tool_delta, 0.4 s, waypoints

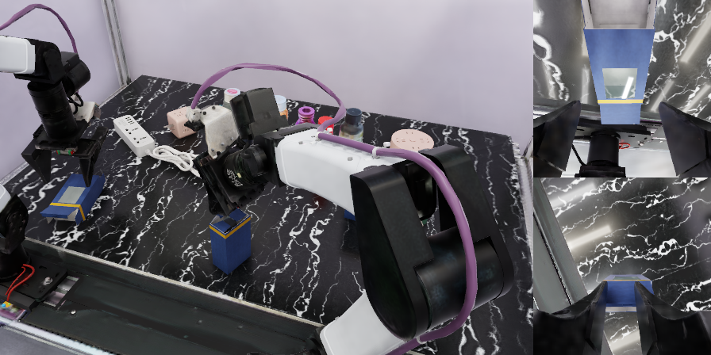R -78 505 567, -58 65 50, 66 1 75, 30. L -402 569 714, 1 100 6, 99 0 -11, 86. Camera 651, 0 63 78, 100 0 0

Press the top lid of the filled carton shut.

R467503504498481502499 L500500500500500500501
